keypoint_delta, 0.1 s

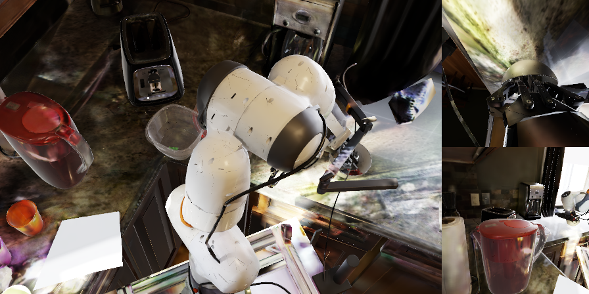R 384 1105 651, 60 79 -15, 23 2 97, 21. Camera 1145, 0 84 54, 100 0 0

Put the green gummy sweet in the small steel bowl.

R486481503502501505500501496
